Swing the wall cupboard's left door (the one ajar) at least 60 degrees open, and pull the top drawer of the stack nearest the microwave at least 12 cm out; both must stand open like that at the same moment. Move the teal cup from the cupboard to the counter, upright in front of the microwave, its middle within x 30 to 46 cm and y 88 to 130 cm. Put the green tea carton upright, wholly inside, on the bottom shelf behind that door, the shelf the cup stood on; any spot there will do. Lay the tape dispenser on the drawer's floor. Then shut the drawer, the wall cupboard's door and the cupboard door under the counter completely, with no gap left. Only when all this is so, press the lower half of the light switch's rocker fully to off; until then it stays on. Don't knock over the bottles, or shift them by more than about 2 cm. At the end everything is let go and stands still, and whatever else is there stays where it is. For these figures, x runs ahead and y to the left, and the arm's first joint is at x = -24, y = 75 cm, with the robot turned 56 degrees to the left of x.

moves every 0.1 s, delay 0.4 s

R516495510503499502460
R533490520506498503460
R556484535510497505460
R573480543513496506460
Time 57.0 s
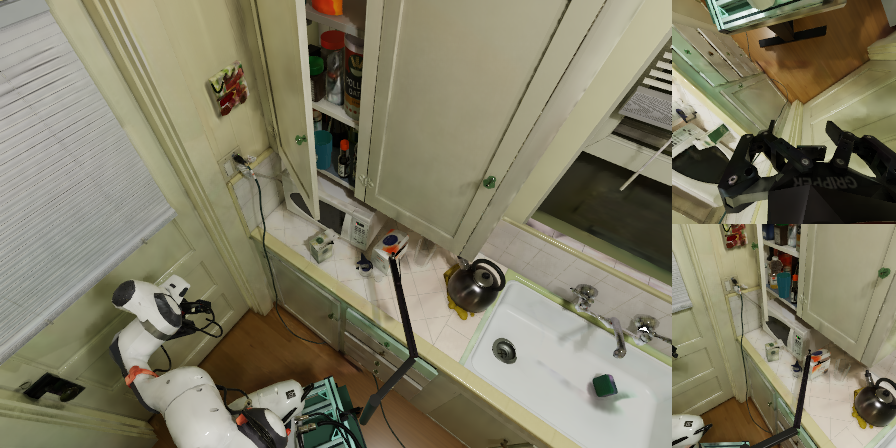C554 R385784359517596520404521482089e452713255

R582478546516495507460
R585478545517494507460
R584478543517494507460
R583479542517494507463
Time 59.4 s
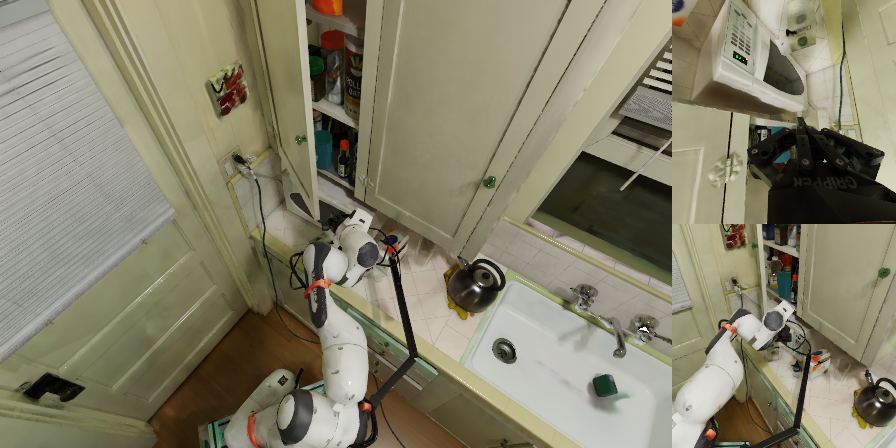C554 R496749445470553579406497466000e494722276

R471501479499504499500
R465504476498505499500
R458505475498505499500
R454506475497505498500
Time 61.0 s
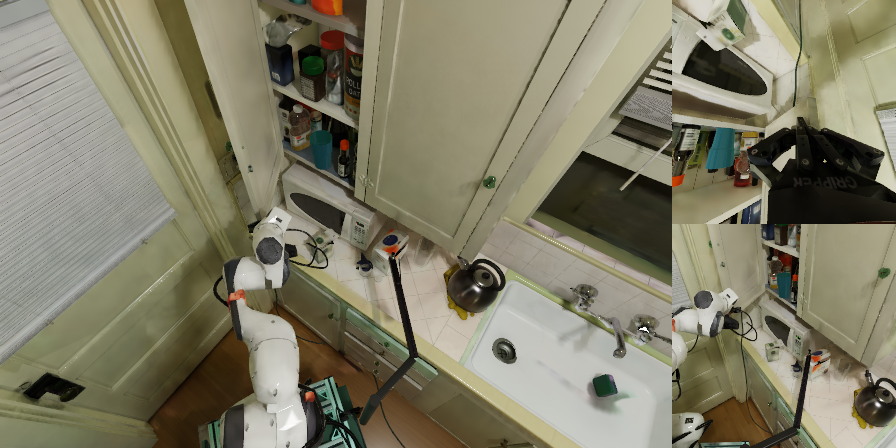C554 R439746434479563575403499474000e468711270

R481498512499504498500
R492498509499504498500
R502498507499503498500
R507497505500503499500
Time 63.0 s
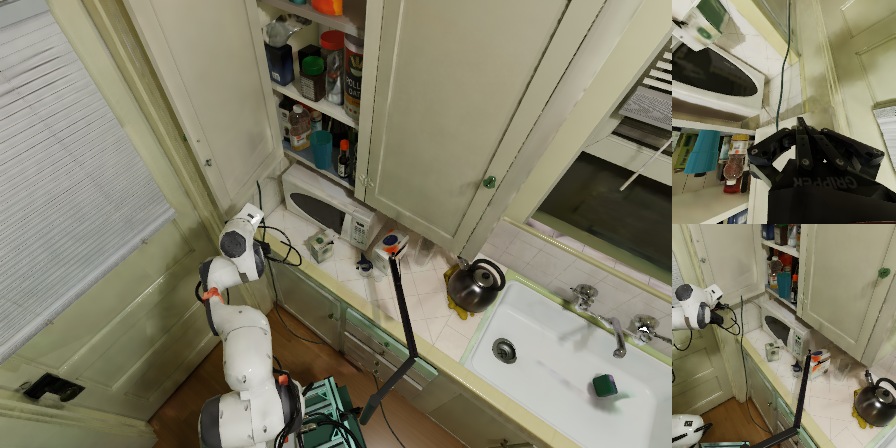C554 R422747437485565574402500480000e458708276

R544487543511521498540
R553484556515525498540
R552485560516525498540
R549486560516524499540
R544486558515522500540
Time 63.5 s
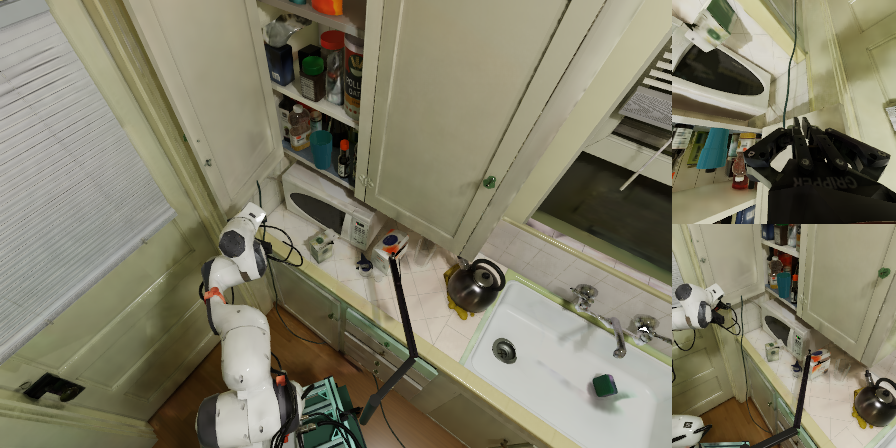C554 R428746440492564577401502488017e455707277

R541483556515521500540
R544480559516522500530
R549479561516524500521
R552481569513522501512
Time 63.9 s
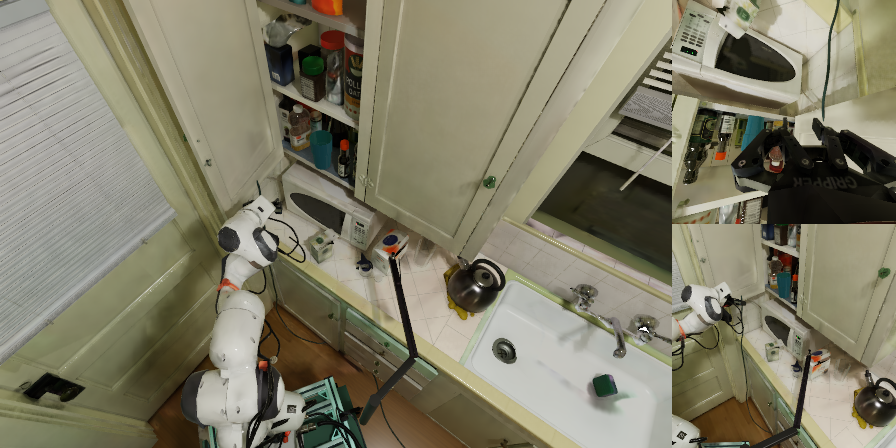C554 R446742454519552583402507517054e446706287

R552485575510519502500
R546493577504512504500
R541500576500507505500
R524503557498502504500
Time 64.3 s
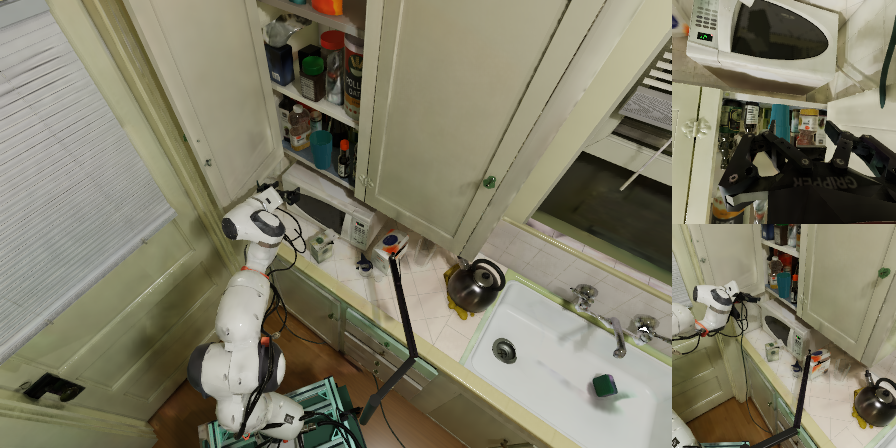C554 R462737469542538582410506543088e446708302

R508503538498499503500
R496502521498498501500
R490500510498497500500
R488499504497497500500
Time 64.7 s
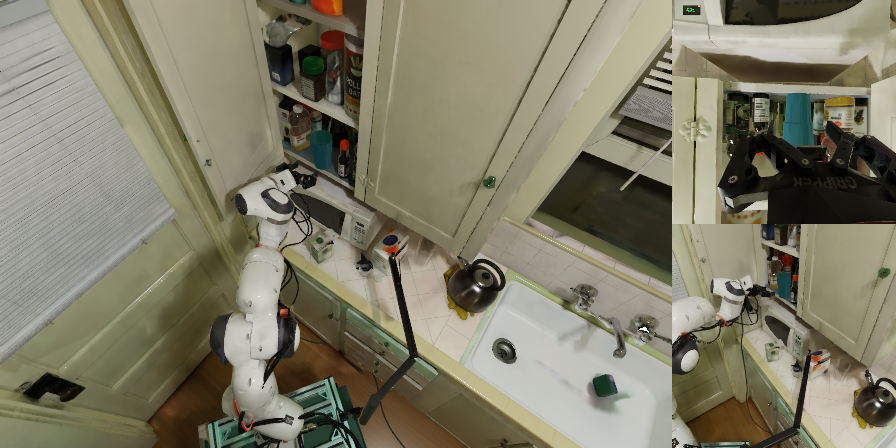C554 R479735487554535577418500557089e453713320

R488501502497497500500
R490502501497498499500
R494503501
R497503501
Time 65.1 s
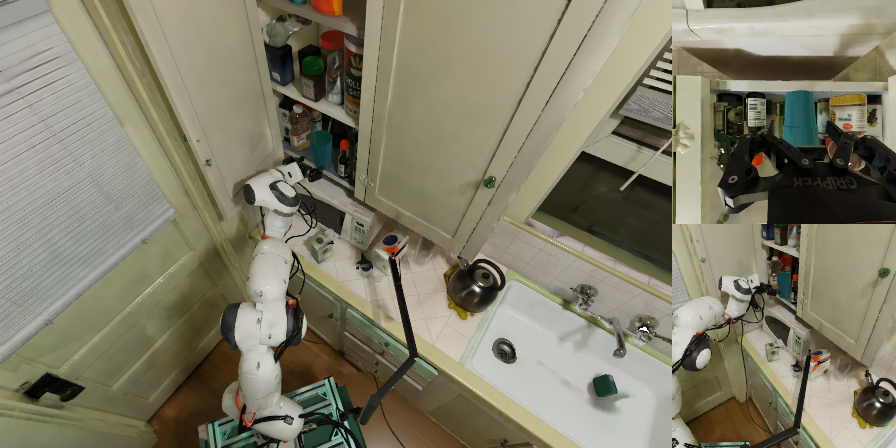C554 R483735494554536576419498558089e456718328

R499502501
hold
hold
hold
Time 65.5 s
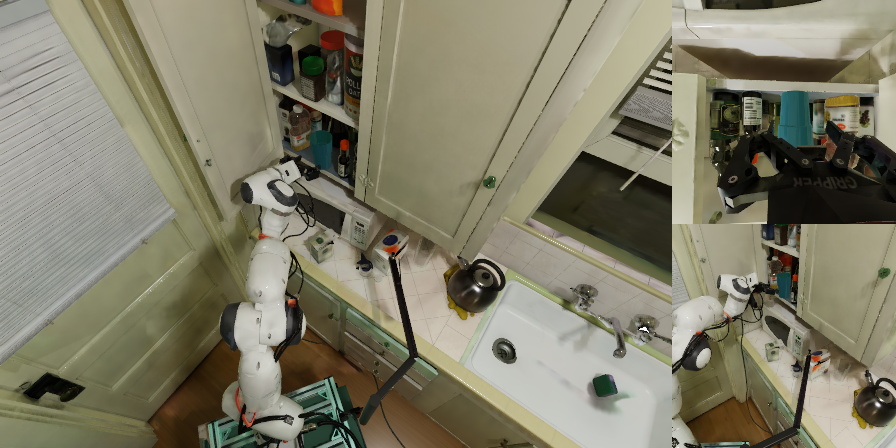C554 R480735494552537577417500556089e455718329

hold
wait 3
R506502507
R511503515
R516505522
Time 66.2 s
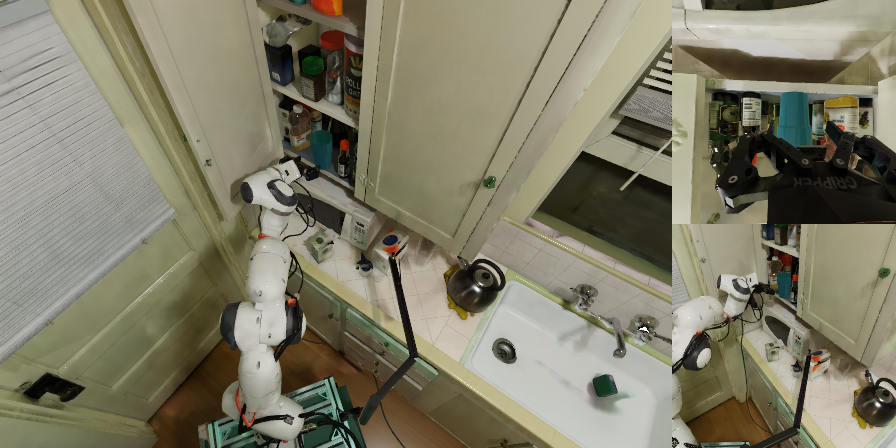C554 R480735494552538576417501556089e455718329

R518506528
R519506531
R519505533
R519504533
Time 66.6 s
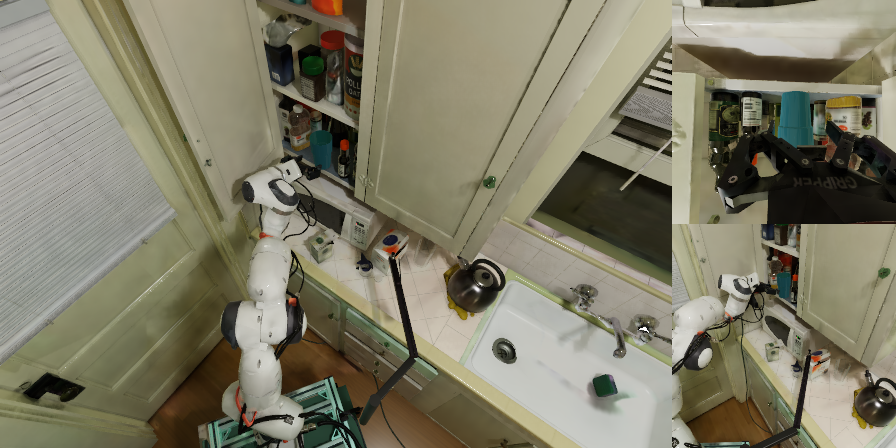C554 R482736496553538576418501557089e456719331

R519503534
R513501525
R507499517
R503498510
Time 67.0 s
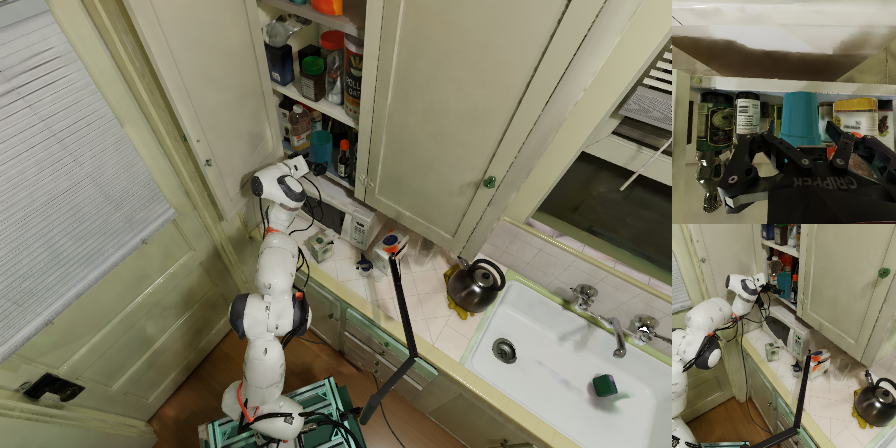C554 R487738503553538576418501557089e459724338

R501496505
R501496502501500500460
R501497501501500500460
R501498500500500501460
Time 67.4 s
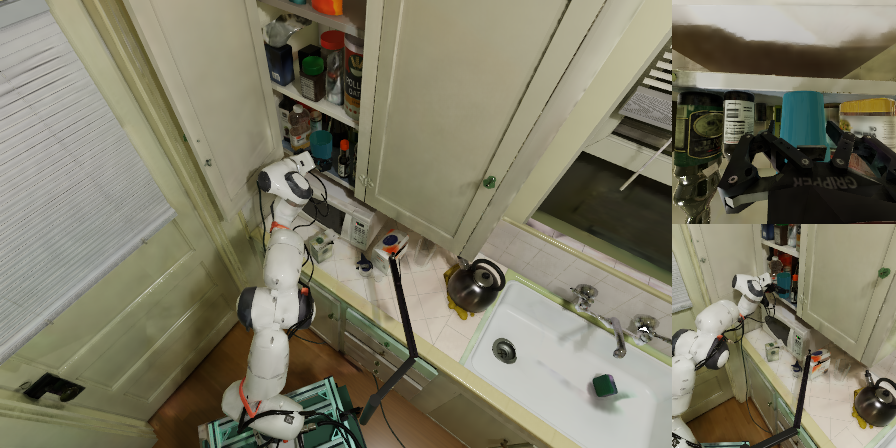C554 R491740509552538576417501556089e461730344

R501500500500500501460
R501500500500500500460
R500500500500500500460
hold
